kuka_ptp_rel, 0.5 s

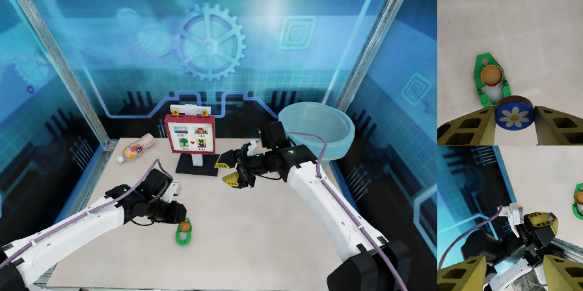R joints 18 93 91 -48 -51 60, 332 -56 302, 12 87 -48, -30 -43 -85, 46. L joints -33 85 63 -43 10 -28, 272 92 133, 24 -36 -90, -18 -93 32, 31. Camera -42 -63 807, 69 3 -72, 2 -100 -1

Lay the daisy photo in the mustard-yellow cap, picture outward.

R: GRIP(46.3)
L: PTP_REL {A1 -1.29, A2 19.05, A3 14.79, A4 -12.45, A5 -4.22, A6 -6.01}
L: GRIP(0.0)
